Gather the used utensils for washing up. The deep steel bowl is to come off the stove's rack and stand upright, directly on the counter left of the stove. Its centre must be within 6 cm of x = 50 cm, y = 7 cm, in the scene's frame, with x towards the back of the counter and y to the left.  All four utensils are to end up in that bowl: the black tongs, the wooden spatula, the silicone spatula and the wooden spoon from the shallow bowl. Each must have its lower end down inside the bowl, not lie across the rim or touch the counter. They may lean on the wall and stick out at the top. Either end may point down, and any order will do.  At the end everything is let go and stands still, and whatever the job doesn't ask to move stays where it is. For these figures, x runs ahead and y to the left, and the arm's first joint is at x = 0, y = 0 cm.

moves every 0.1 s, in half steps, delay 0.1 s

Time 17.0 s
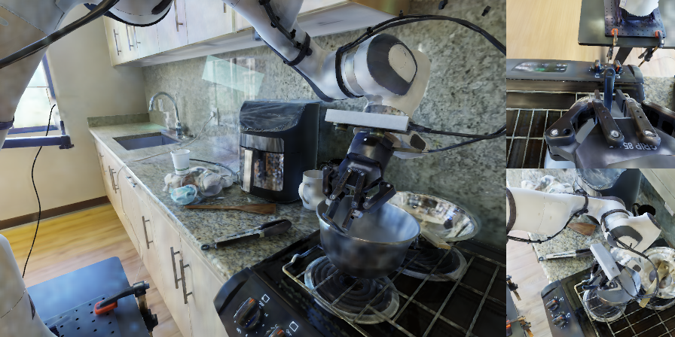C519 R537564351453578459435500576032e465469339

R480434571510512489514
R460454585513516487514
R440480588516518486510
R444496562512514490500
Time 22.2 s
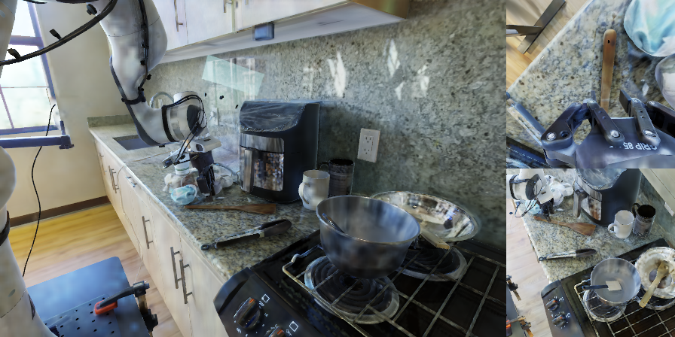C519 R463598448516599498504501600045e428460361

R505508503
R506506501
R504504500
hold
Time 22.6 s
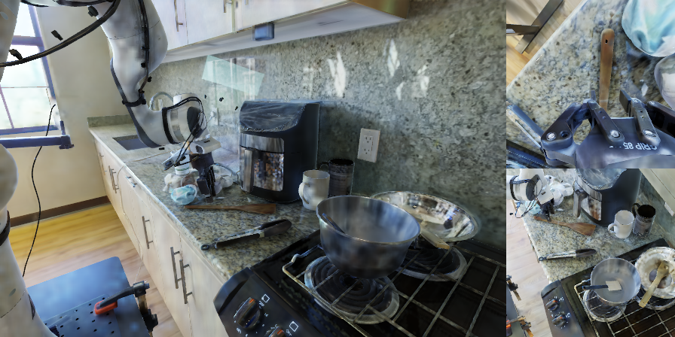C519 R463599449517599499504500600045e428460362

hold
R497500496
R498500495
R498500495
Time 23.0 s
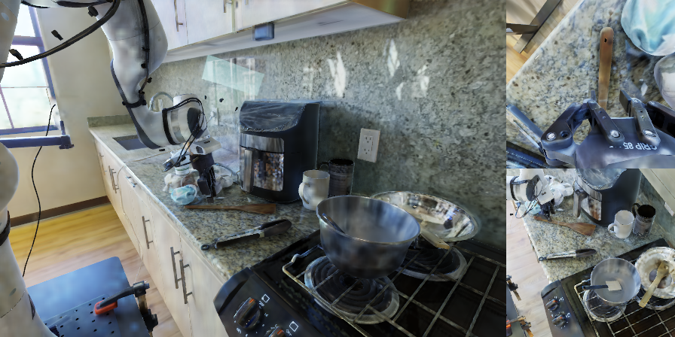C519 R464599449517598499504500600045e428460362

R498500495
R498498495
R499498497
R499496497
R501496498
R501496498
R504508497
R507516499
R510522498
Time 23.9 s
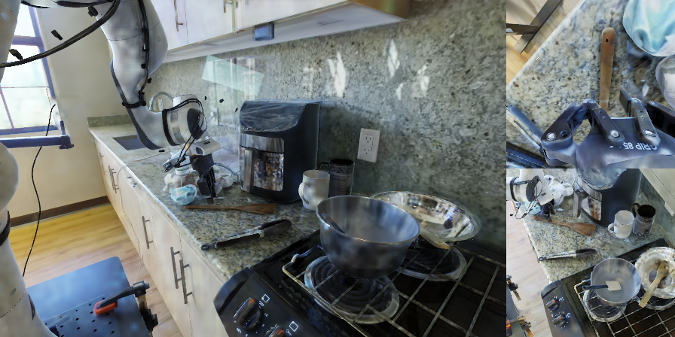C519 R463600448517599499504500600045e428461362

R511526501
R510528503
R507530504
R506530505
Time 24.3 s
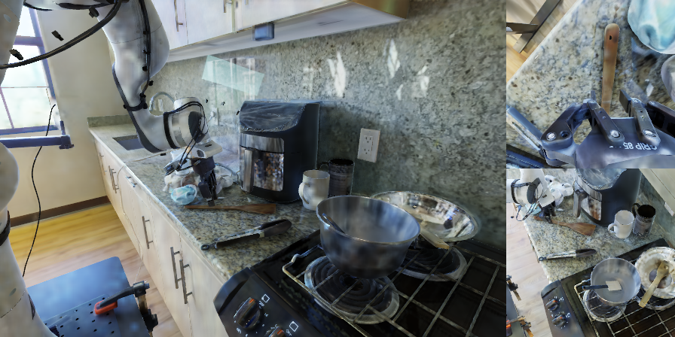C519 R465602447517598500504500600045e428461363

R508530506
R507526508
R506520510
R506514510
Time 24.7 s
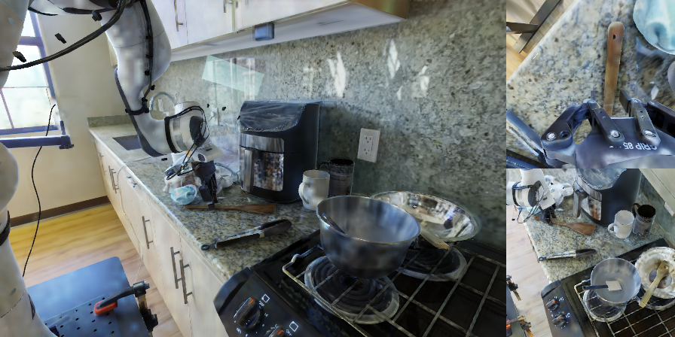C519 R465605447517599499504500600045e429463364

R505510512
R505508512
R505508512
R504506509
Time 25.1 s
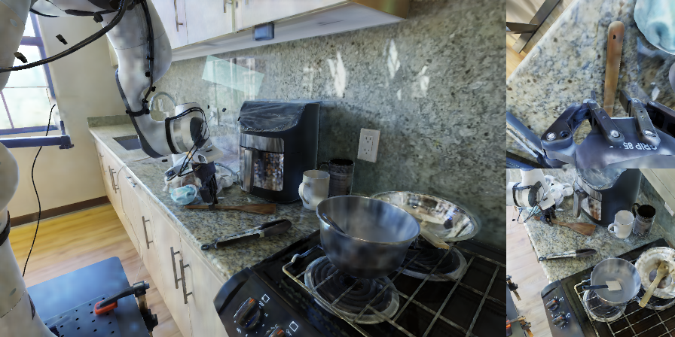C519 R465606447517599500504500600045e429463365

R504504506
hold
hold
hold
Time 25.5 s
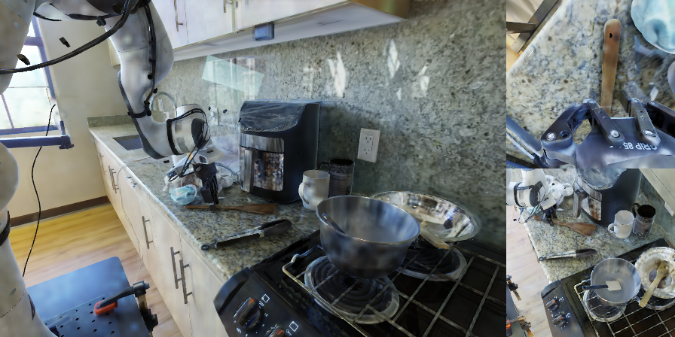C519 R466607449517599500504500600045e429464366

R500498496
R500498496
R499498497
R497498496
R497498496
R497498496
R497498496
R497498496497502501460
R497498496497502501460
R497498496497502501460
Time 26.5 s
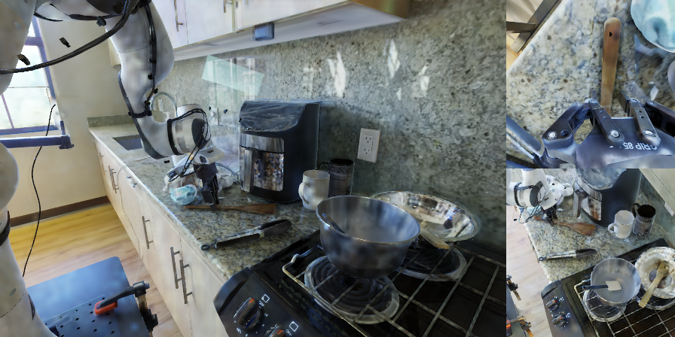C519 R466607448517598500505500600037e430464366

R498498499500500500468
R497498501500500500479
R497498501500500500480
R497498501500500500480
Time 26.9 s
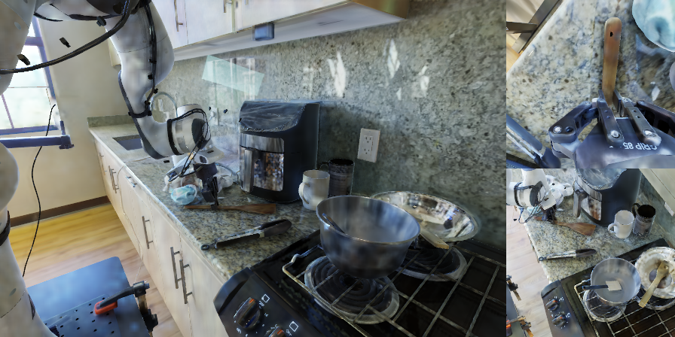C519 R466607448517598499505500600020e429464365

R497498501500500500480
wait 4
R495486484
R491476469
R486444453
R481414439
R482378442
R481352448
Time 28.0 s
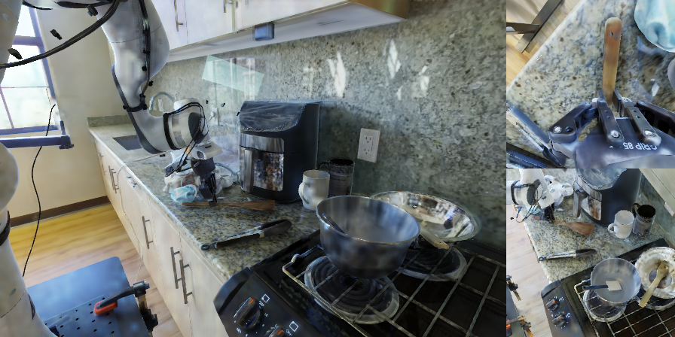C519 R465602446518598499505500600020e428461362

R482386460
R485430468
R488476474
R492504480499498506490
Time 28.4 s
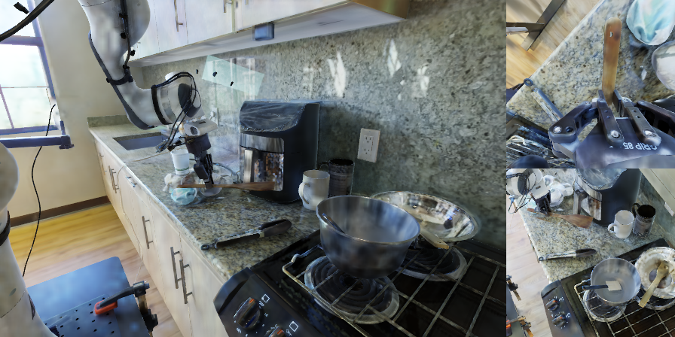C519 R464583441520598499506500600020e423451350

R494512486499498506490
R496508494
hold
R499498506
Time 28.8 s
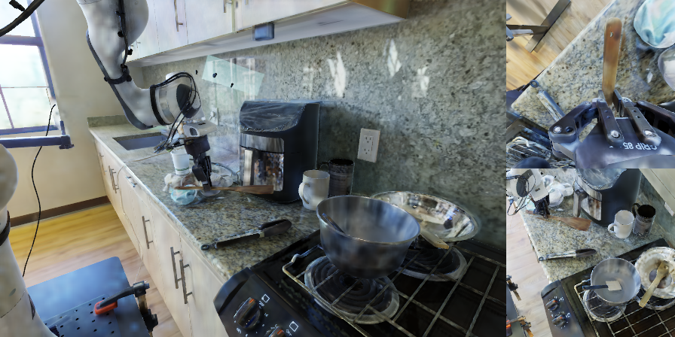C519 R463584438517598497506502600020e423450349

R501498507
R501498507
R502498505
hold
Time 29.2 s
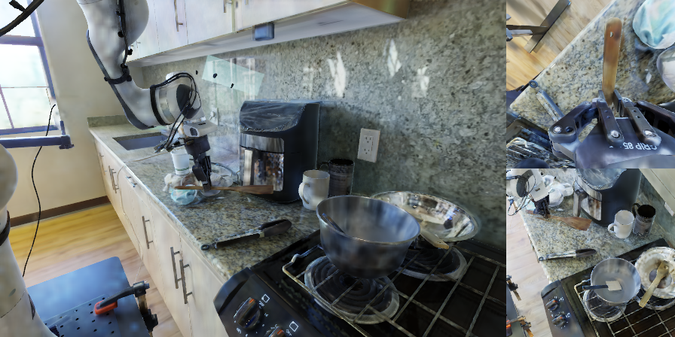C519 R463584439517599498505501600020e423450348

hold
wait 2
R522474469500488500490
R547448437500478500490
R567424406500470500490
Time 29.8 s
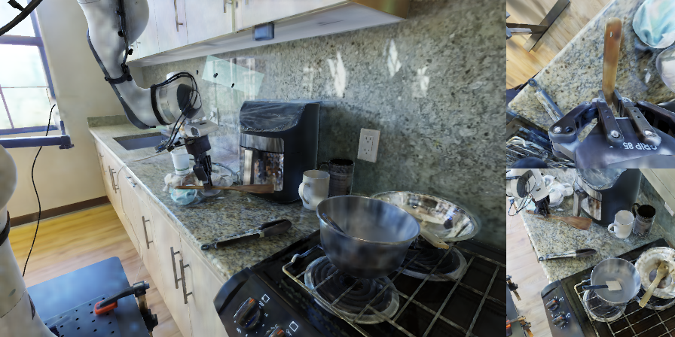C519 R464583438517599499502501600020e423450347

R576408388501466498490
R574402380501464498490
R568404378501462498490
R564408378500462500490
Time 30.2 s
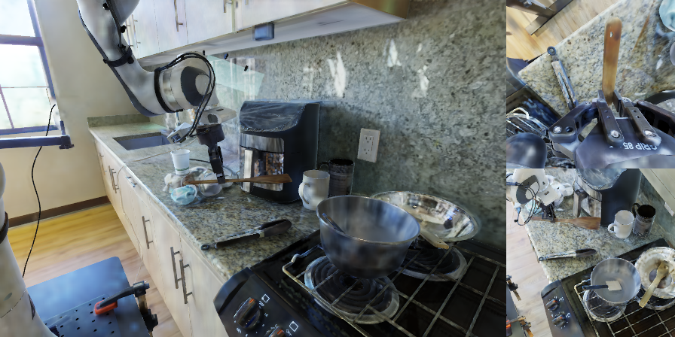C519 R477571425517599502485500599020e422445334

R562410377499462502490
R554424388496466503490
R546434400496468503490
R538446412496472503490
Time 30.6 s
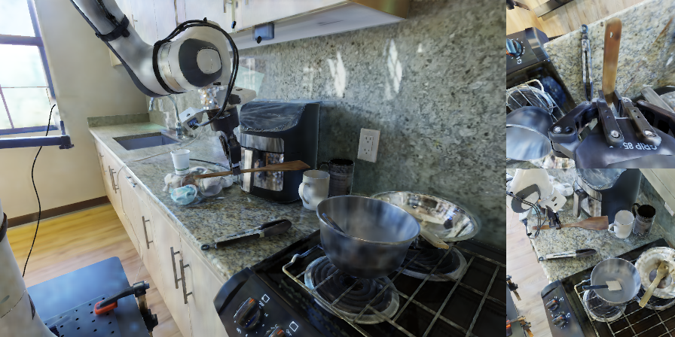C519 R488560411517598506469499595020e417441320

R523464436496480504490
R525468437496480504490
R531470433495478506490
R540466424495476506490
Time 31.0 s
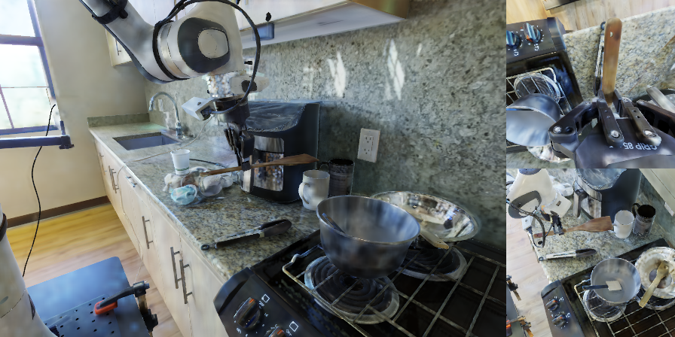C519 R494553399515599507456500590020e414441311

R533472438496482507490
R536470437496480507490
R539470435494478508490
R549470429493476510490
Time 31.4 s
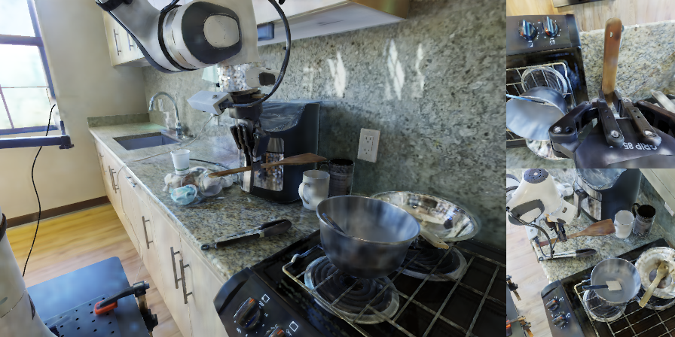C519 R500550390512599508446500584020e413441307

R542472443494482508490
R546476440494480508490
R547478438491478509490
R554478429490474511490
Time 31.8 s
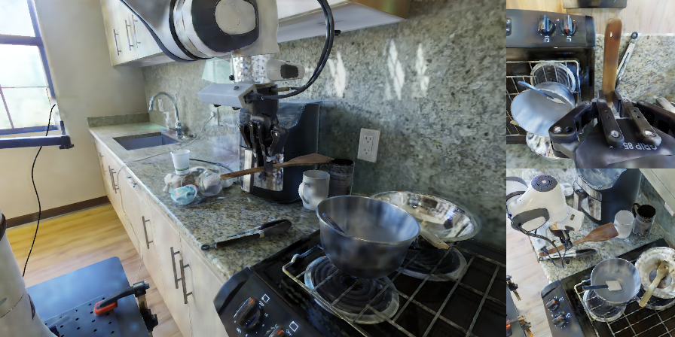C519 R507547380509599507437500578020e413441305

R547480443491480509490
R552484441491480509490
R556488438488478510490
R563490429486476511490
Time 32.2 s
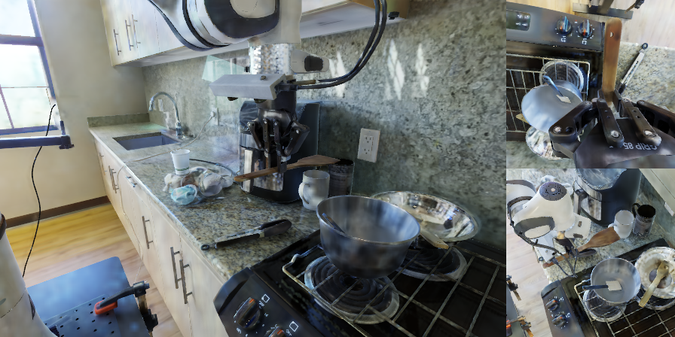C519 R512545372505600506429500571020e414441304

R556494443487482509490
R558494442487482509490
R562492439487478509490
R569490429484476510490
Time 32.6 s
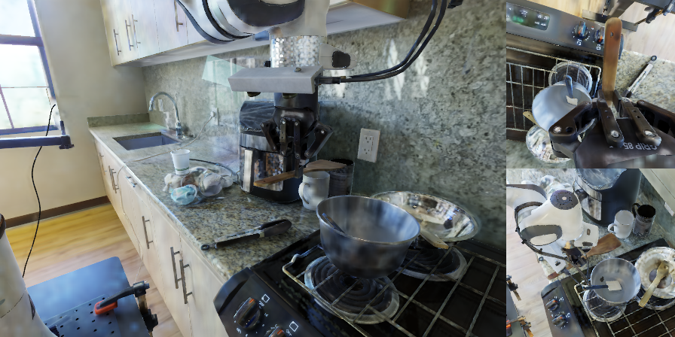C519 R518543362502600503422500562020e416441305

R558492442487482509490
R560492438485482508490
R564492436485478508490
R569490425482476509490
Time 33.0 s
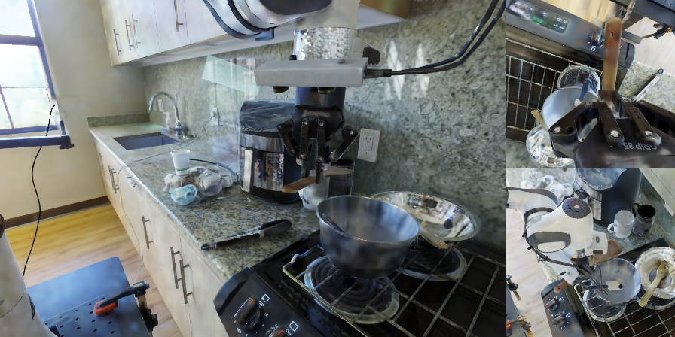C519 R526543352499600498414500552020e420442308

R560490438485482508490
R562490435483480507490
R564490434483478507490
R570488423481476506490
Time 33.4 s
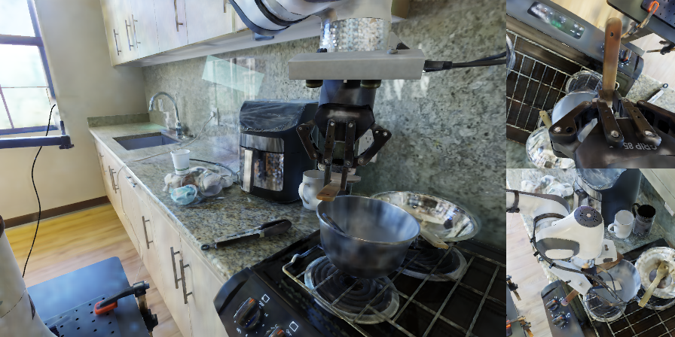C519 R533542343497600494409500541020e425442312

R561490437482482504490
R565498437474480507490
R572506437467476508490
R568508445467478508490
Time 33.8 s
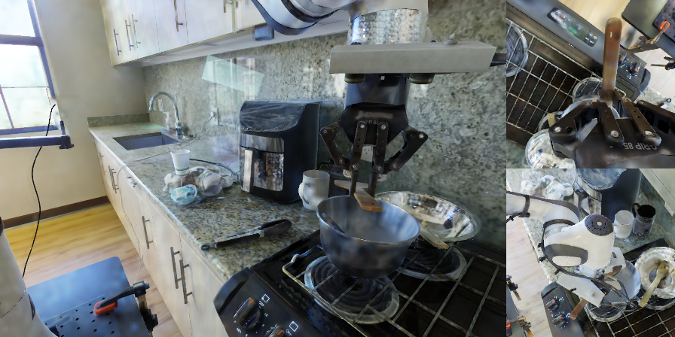C519 R540541334496599488405500531020e429443316

R564530470457484510490
R555546492449490512490
R546538503455494509490
R541540516458496508490
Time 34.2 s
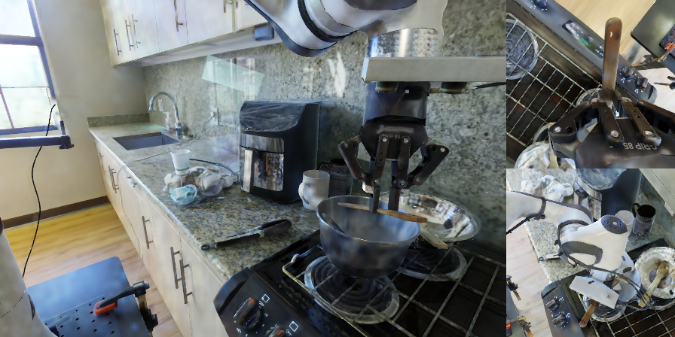C519 R545545330494597476403499523020e436446323

R536532518462500505490
R529524517465502503490
R527518513469504500490
R524510510473504500490
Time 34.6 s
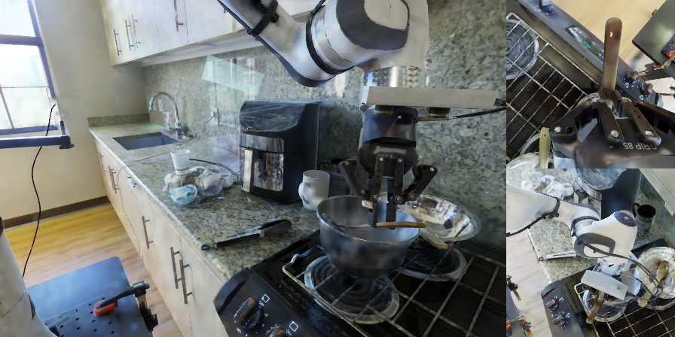C519 R548554334490592461402497519020e444452334

R521504506479504498490
R521500504481504497490
R519500503484504496490
R517502502484504496490
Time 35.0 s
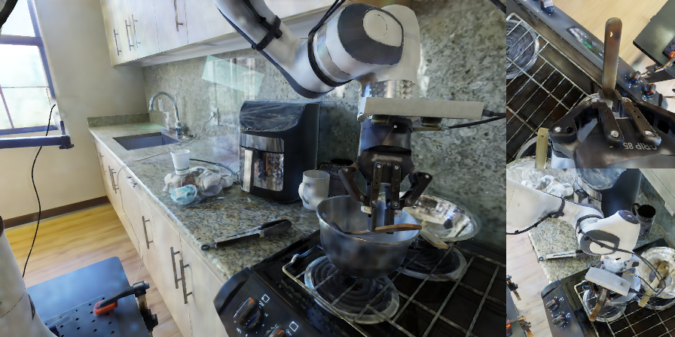C519 R549558336489590457402497519020e447455338

R514506503484504496490
R514508503486504497490
R514504503486504497516
R513500500487504496516
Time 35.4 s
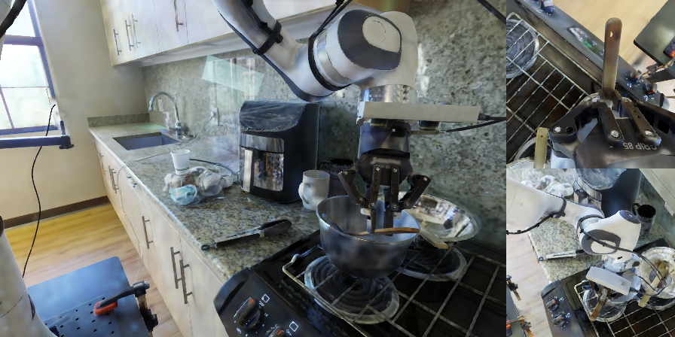C519 R549559337489589456402497519020e448456339

R514498498487504496516
R514494498488504496507
R514492498488504496500
R514490498489504495500
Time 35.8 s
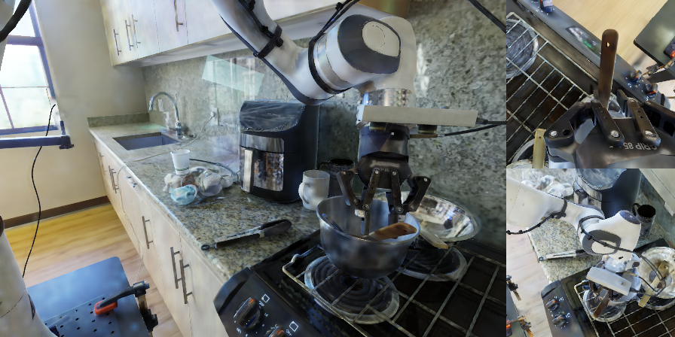C519 R549560337488589455402497520036e449456340

R512492499488504496500
R507494499492502498500
R504496500
hold
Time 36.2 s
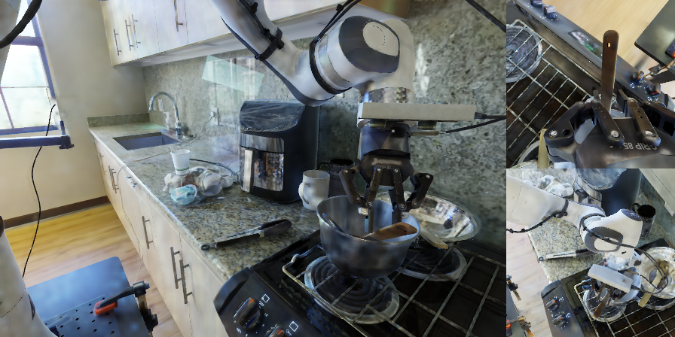C519 R551559337489587452402500521036e449457341

hold
R499498497
R497498496
hold
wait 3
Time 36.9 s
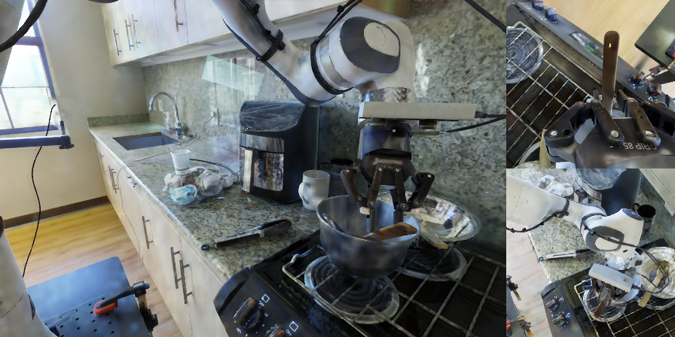C519 R551559337489586451402500521036e450458342

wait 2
R502488528503504499500
R506474555505508498500
R509464576506510496500
R508474591513524491500
R505492597517536488500
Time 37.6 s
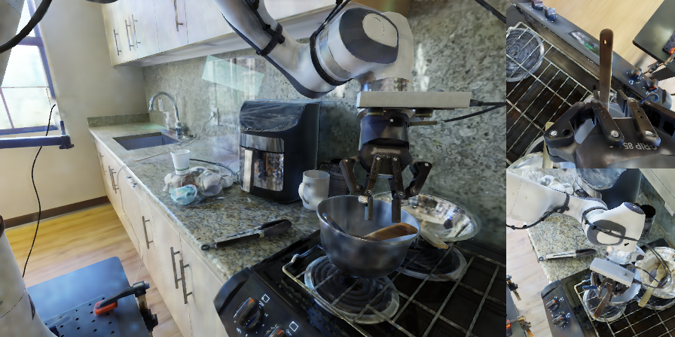C519 R552555342489587452403501524036e449458342

R503506591519544485500
R505514588518548482500
R503516587516550481500
R504516589517550479500
